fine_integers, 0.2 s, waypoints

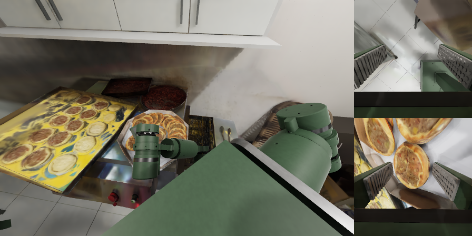R 484 -84 278, 56 1 -83, -83 -1 -56, 70. L 446 430 268, 30 -2 -95, -1 -100 2, 85. Base. Head -36 45. Camera 99 -35 792, 57 -42 -71, -59 -81 0
48448,-8440,27788,-18954,18638,-5663,7017,44581,43007,26823,30841,-38,4773,8520,0,0,0,-6268,7837

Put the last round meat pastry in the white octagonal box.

48448,-8440,27788,-18954,18638,-5663,7170,44580,43043,26795,30844,-39,4770,8520,-5,1,13,-6229,7843
